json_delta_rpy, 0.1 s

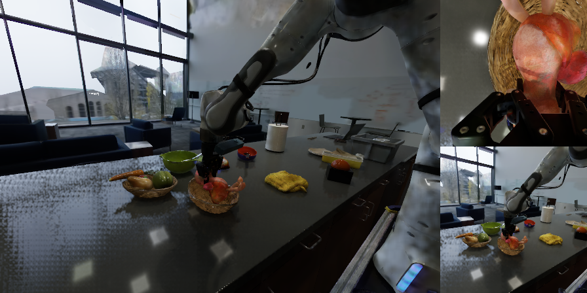R 558 174 88, 0 -2 -100, -25 97 -2, 42. Camera 47 541 413, 75 -60 -28, -61 -79 6

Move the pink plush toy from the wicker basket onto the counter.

{"arm": {"position": {"x": 1.7, "y": -14.4, "z": 21.3}, "rotation": {"roll": -0.1, "pitch": 0.0, "yaw": -0.1}, "grip": 0.03}}
